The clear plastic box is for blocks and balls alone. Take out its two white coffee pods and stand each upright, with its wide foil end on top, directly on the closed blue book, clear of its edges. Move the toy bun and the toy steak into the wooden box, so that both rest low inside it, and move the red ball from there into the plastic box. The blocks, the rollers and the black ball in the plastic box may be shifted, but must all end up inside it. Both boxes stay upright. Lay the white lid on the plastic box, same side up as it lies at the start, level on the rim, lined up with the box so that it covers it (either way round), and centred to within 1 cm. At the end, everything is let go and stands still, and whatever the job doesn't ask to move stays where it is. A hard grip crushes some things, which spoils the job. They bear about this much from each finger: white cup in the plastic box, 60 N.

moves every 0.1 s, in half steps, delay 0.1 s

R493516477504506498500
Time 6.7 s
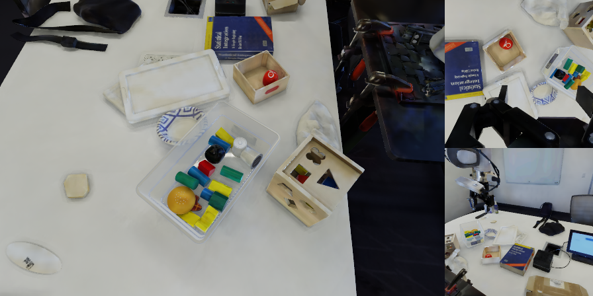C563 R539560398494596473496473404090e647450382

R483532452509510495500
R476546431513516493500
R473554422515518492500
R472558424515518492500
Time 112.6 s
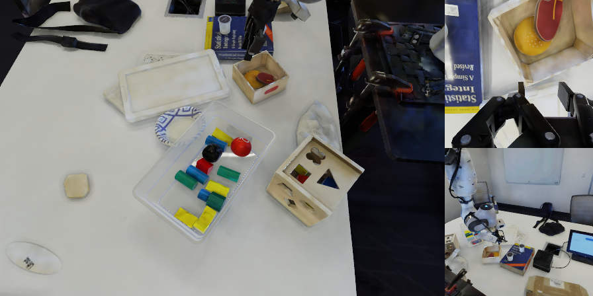C563 R515639399475596488509490401048e589485405

R413526542503482494492
R425524538502484496500
R423526540504484496500
R421528541505482494500
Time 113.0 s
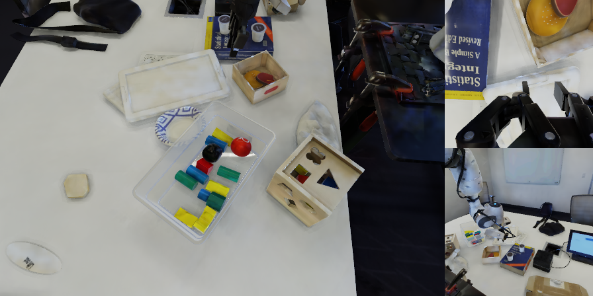C563 R504639402478596486514489402039e586489405

R410528546505480494500
R425526542505484494500
R423528544505484494500
R425530544505484494500
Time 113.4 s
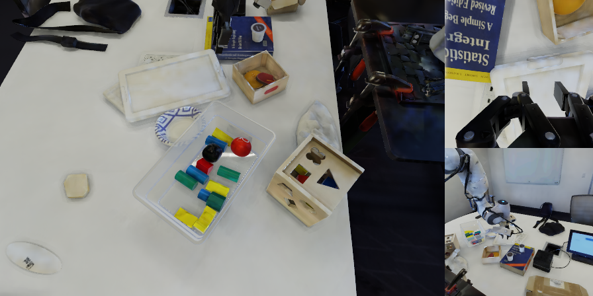C563 R493639406482597484520488403039e583494405

R427530542505484494500
R431530541504484496500
R446530536504486496500
R456530533506488497500
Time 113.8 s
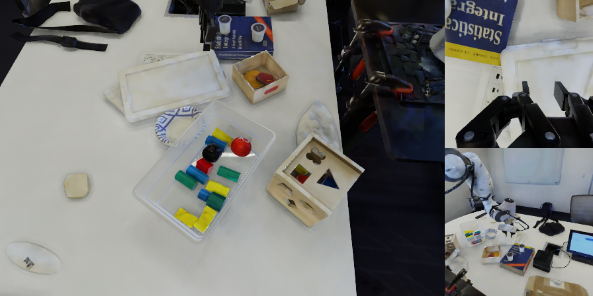C563 R484640409484597482525487404039e580500405

R462528532506490497500
R469526529506490499500
R473524527506490499500
R477522528506490499500
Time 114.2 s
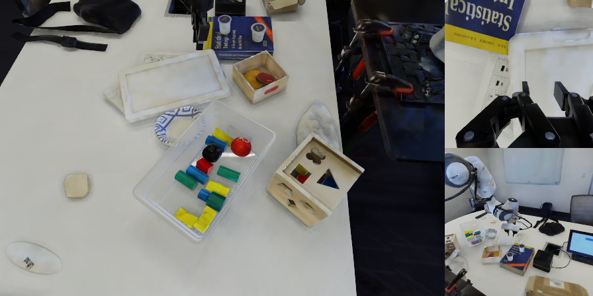C563 R479641411485597482527486405039e578504405

R477522528506490497500
R477522528506492497500
R481522526506492497500
R487522525506492499500
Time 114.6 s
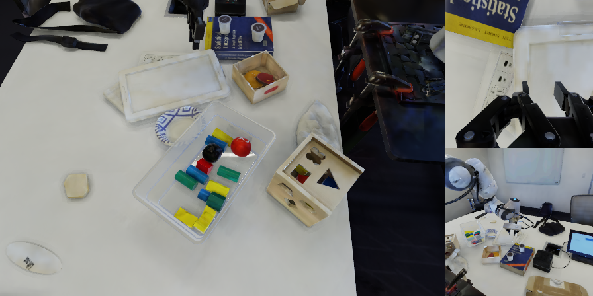C563 R476641412486597481528486405039e577507406

R493522523508494499500
R498522522508494499500
R500522520508494499500
R500520520506494499500
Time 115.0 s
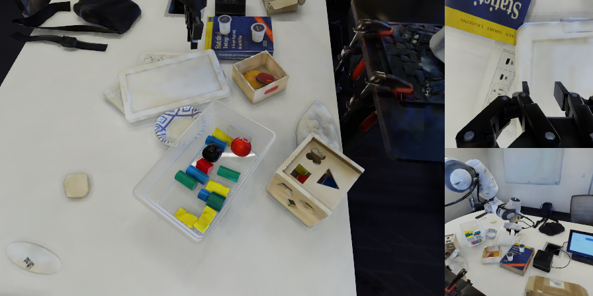C563 R475641413486597482529486405039e577508405

R498518516506496499500
R499512512
R497506506
hold
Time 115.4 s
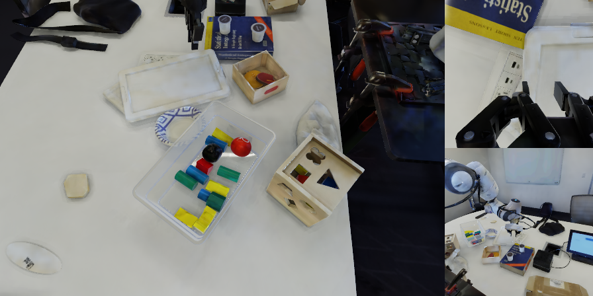C563 R475644415487598484531489405039e576510405

hold
R502496498
R504498500
R504498498
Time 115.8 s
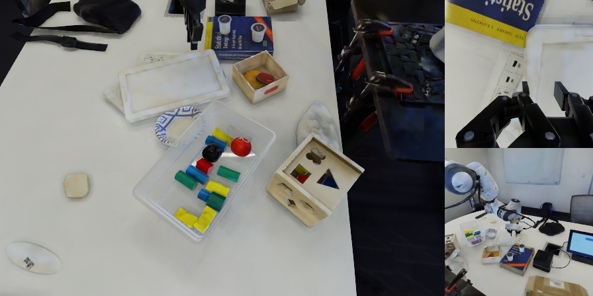C563 R475644415487598484531489405039e575511405

R504498498
R504498498
R504498498
R504498498
R504498498
R481502494
R457508489502500498500
R427514484
R404522481504502496500
R399530483506504499500
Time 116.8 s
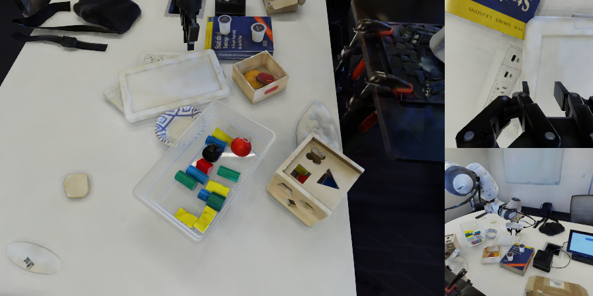C563 R469643412489598484532488406039e574516402

R401546487506506499500
R407558489506506501500
R428566498504506502500
R445568504504506504500
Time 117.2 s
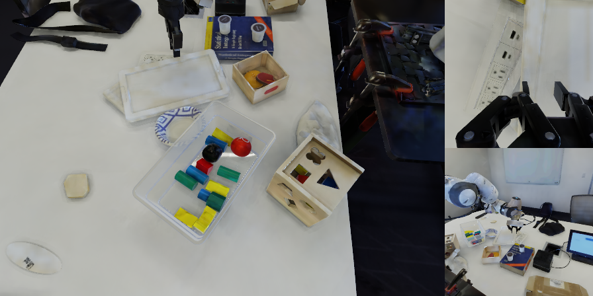C563 R460647409492599486532489406039e570528398

R461558510504506504500
R471544511504508504500
R477526509504508504500
R481514508504506504500
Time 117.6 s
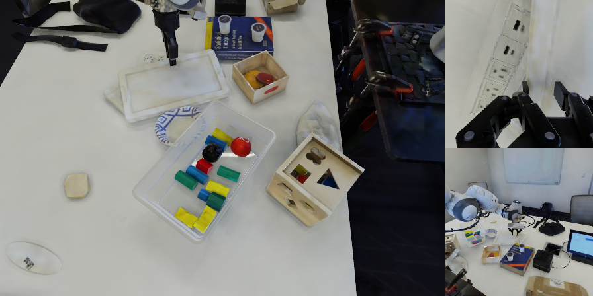C563 R456655409491599486532490406039e570544395

R485506506502506502500
R487502507502506502500
R489504507502506502500
R491506505502506502500
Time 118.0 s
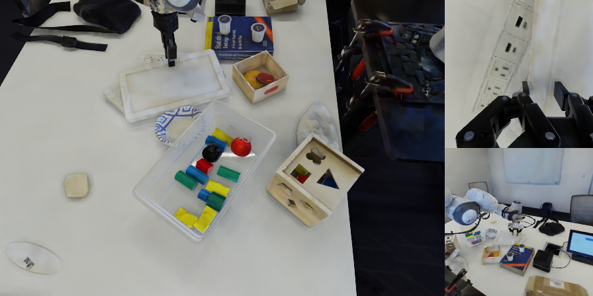C563 R455655409490599487532490406039e571548394

R493506505502504502461
R496504504502502502461
R496500502502502500463
R498498502500502500473
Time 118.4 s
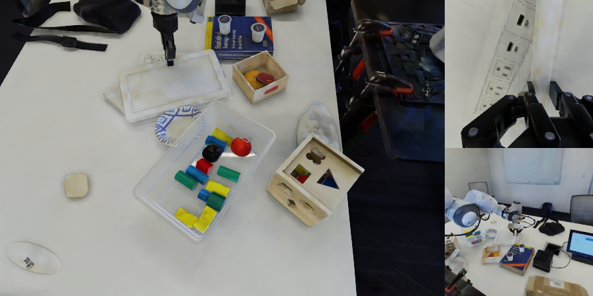C563 R454656409490599488530491405026e571550394

R500500500500500500476
R500500500500500500476
R502480500500500500476
R502462500
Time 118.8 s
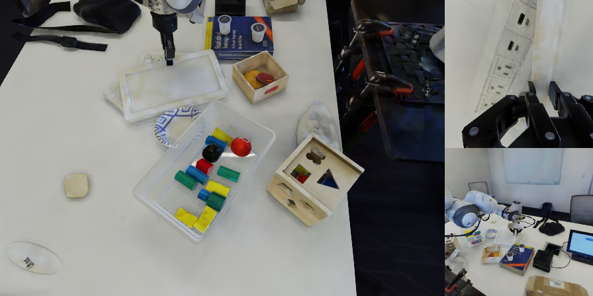C563 R454656409489599488530492405025e571550393

R502424500
R506390499
R522366498496494498490
R543352497492490497490
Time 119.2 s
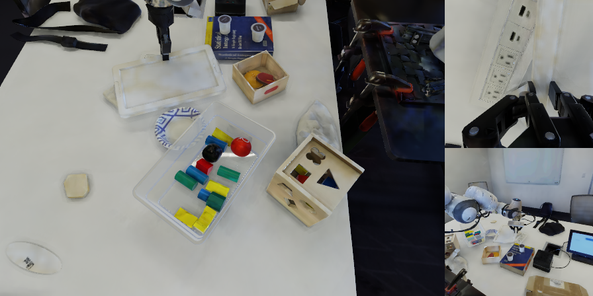C563 R451646410487599489530493405025e570541395

R559370495490486497490
R568392488488484497490e523322525
R561430479488484497490e523366515
R551460474490488499490
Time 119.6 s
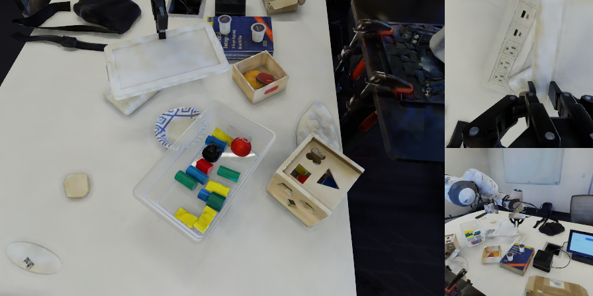C563 R454629412489598486533491406025e571524397

R541482478494490499490
R534490484494492499490
R528490487496494502490
R521486490496494502490
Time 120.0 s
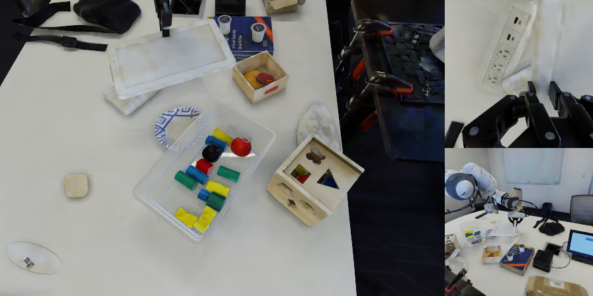C563 R456628410490598485534489407025e572518398

R523488489496494500490
R530498487496496498490
R532512485496498496490
R530526485497498494490
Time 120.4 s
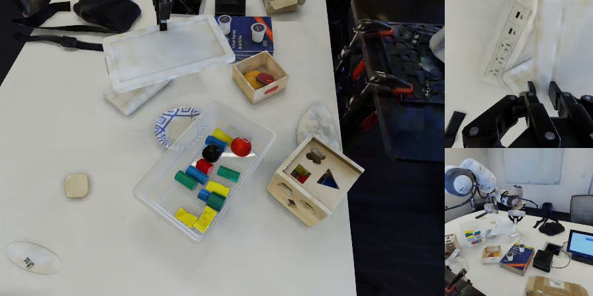C563 R456623410487598484536490407025e572514398

R521528488499498494490
R511522491
R500510496
R494504499
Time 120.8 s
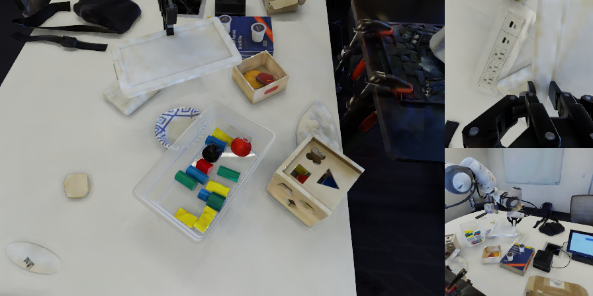C563 R460627409490598483537488408025e573512398

R492500499
R490500499
R492500499
R492500499
R492500501
R492502501
R494502501
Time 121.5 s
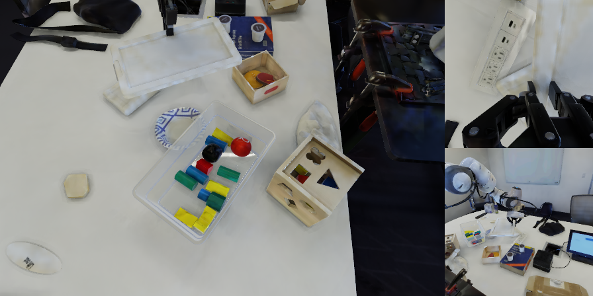C563 R459626409490598483537488408024e573513398

R498506502
R500506500
R500504500
hold
